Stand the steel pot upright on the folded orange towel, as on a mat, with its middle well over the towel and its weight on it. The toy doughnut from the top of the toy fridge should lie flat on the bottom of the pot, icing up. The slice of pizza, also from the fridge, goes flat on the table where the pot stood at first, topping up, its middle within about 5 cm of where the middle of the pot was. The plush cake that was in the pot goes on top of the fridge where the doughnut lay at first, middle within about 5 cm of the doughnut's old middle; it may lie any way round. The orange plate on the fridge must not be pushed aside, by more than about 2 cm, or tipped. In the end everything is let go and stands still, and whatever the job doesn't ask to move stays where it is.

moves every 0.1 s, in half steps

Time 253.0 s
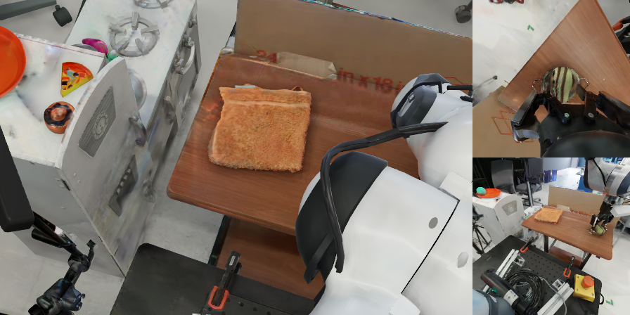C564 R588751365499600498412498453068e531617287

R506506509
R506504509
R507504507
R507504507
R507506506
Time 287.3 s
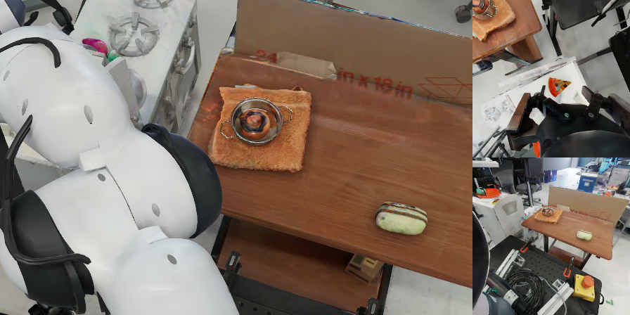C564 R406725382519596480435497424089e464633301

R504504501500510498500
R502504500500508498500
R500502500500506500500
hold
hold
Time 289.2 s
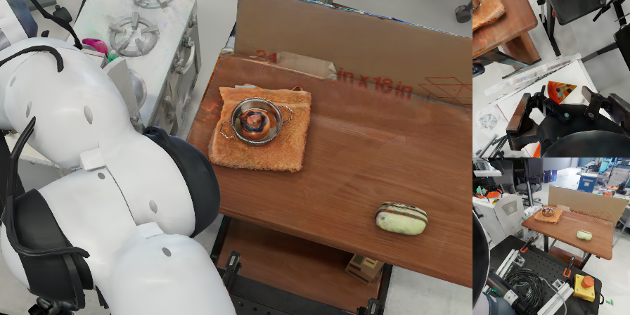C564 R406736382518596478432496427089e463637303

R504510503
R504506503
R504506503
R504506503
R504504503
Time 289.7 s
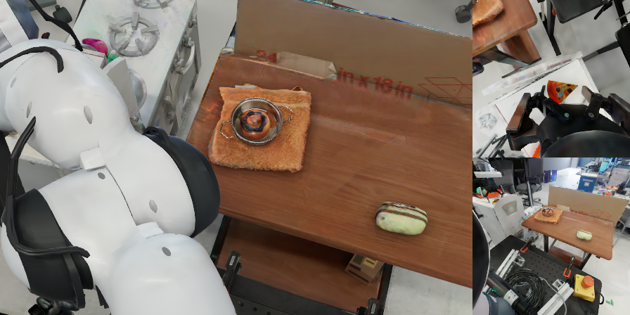C564 R406737382518596479432496426089e463637303

R506500501502496498460
R506496501500498498460
R504494499500498500460
R504494499500498500460
R503498496498498500460
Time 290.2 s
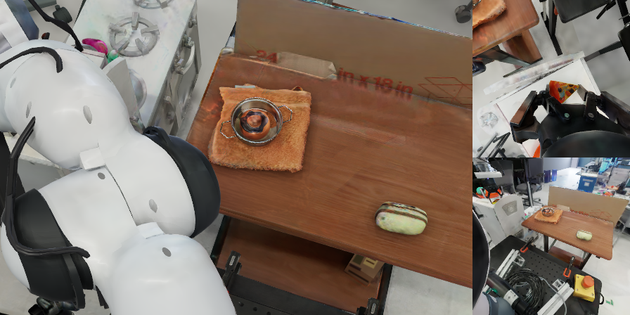C564 R406738382519596480433497426072e463637303

R503498496500500500460
R502496498500500500460
R502496498
hold
hold
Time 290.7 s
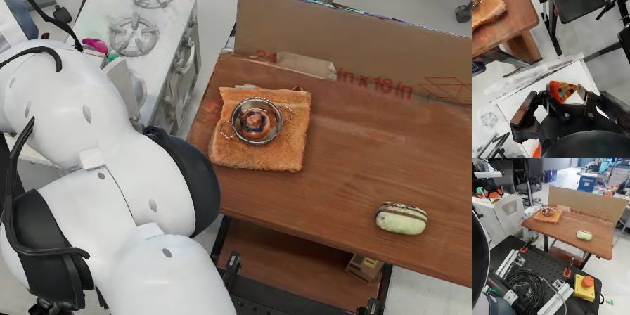C564 R407737382519596480433498425072e463636302

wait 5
R495480503
R494458507
R495414513
R494378517
R521374535
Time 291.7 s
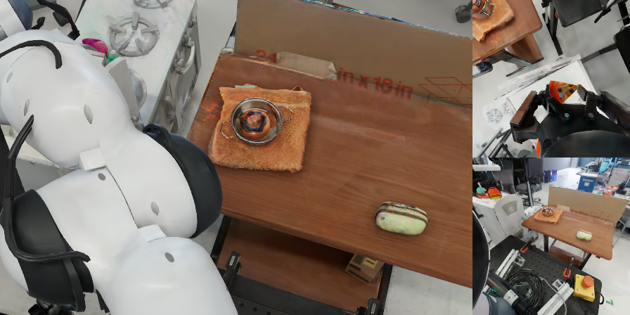C564 R407726384519596481433499426072e464633301

R549384551
R599430536
R641470519
R671498492494500501490
R684508470
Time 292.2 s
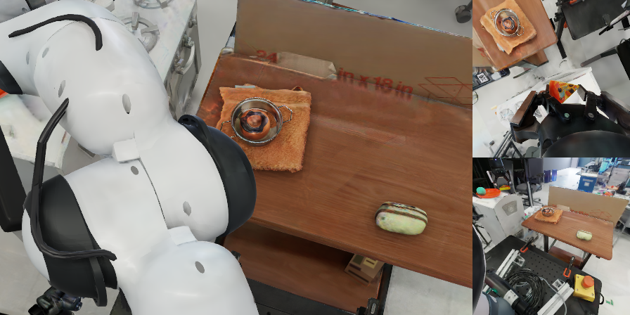C564 R428715392519596481433498426072e473626300

R683510454
R679510443
R674512439498494502490
R671516441500492502490
R670520445500488502490
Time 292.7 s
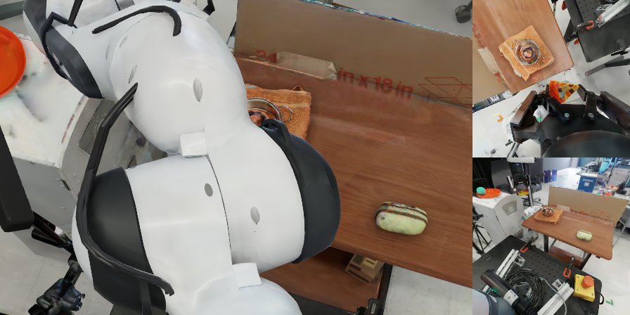C564 R463719386520596480435497424072e489612293

R669524451500486502490
R668526455500484502490
R667526461502482502490
R666526465502482500490
R666526468502480500490
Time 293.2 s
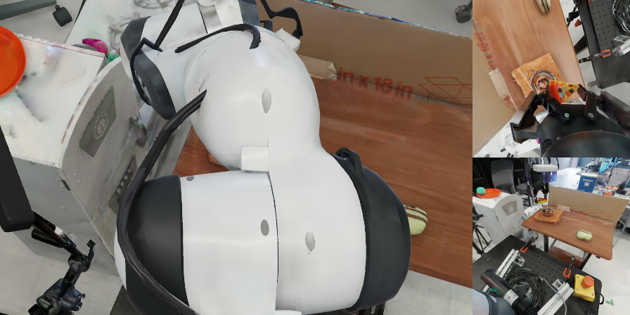C564 R497725378521596481442496418072e499605285

R665524470502478500490
R664524474502478500490
R666524477504476501490
R666526479504476501490
R665526481502476500490
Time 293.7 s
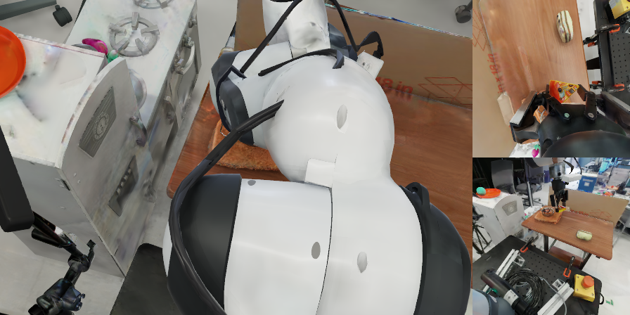C564 R531732371523596484454496411072e508603281

R667526483502476500490
R666526487502478500490
R668530489502478500490
R669536494502478500490
R670544496502478502490
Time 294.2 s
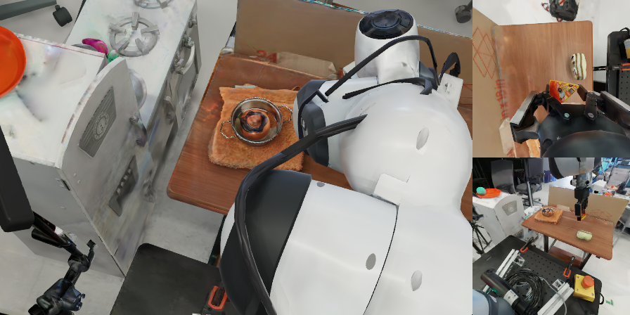C564 R560735365525596487465497406072e516604279

R661552502500480502490
R653558509500480500490
R629564518500482500490
R607568524502482500490
R576568530502484500490
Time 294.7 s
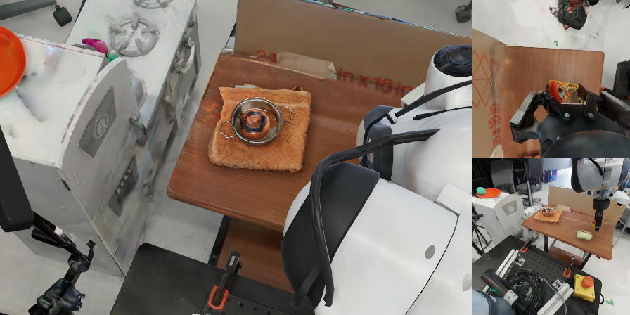C564 R586744359525596490476496403072e527610281

R552566533500486498490
R532558533500492498490
R521550535
R518540532
R520532531
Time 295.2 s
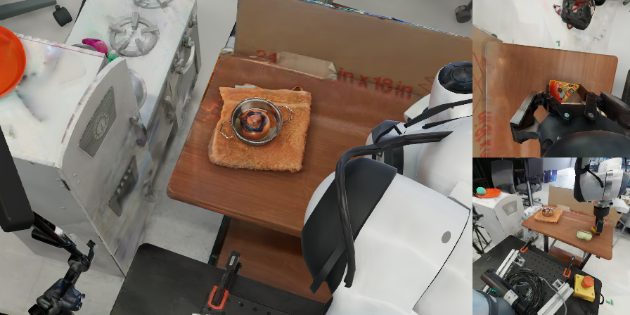C564 R590753359525596491481496402072e532615284

R521526529
R519524528
R519520528
R517516528
R517512526
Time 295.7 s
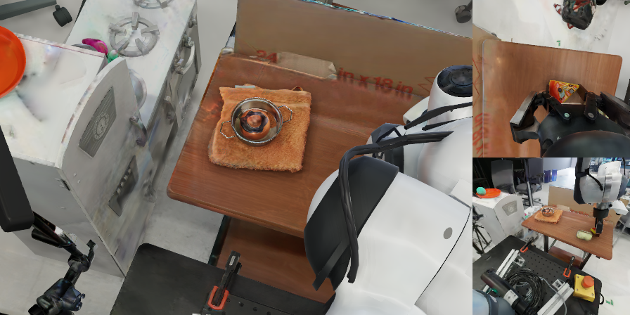C564 R590755360525597491482496402072e533617285

R517510526
R517510526
R517510526
R516510524
R512508519
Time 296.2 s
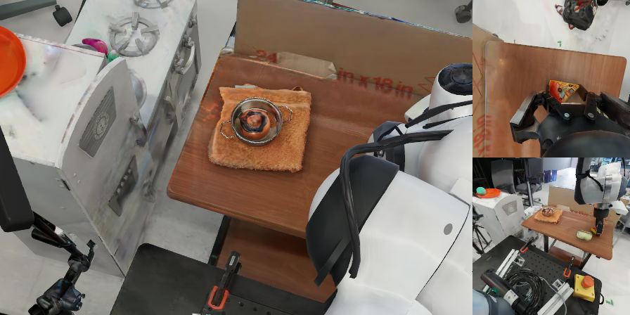C564 R592756362526596492482497402072e533618287

R508504512
R503500505
hold
R499496496
R497496495
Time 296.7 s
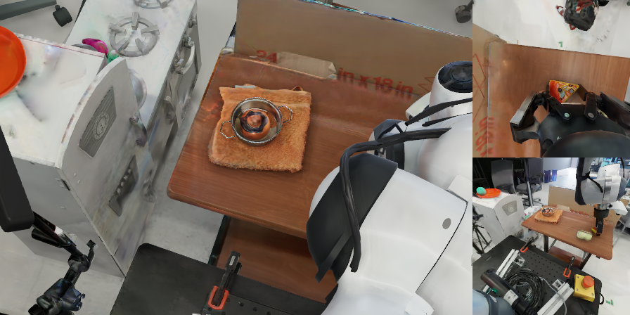C564 R593757364526596492482497402072e534620288

R497496495
R497496495
R497496495
R497496495
R497496495
R497496495
R497496495
R496496497
R496496497
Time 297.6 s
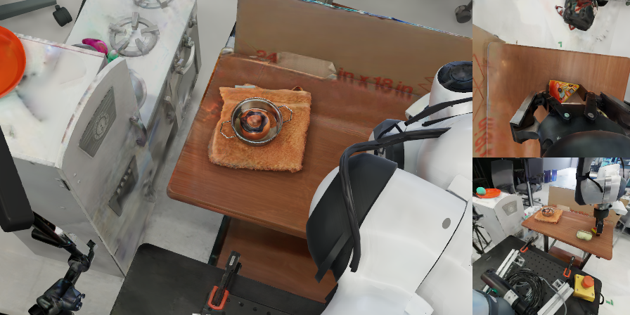C564 R593757363526596492481497402072e534620288

R498496498500500500517
R498496498500500500517
R498496498500500500517
R497498495500500500512
R496478497
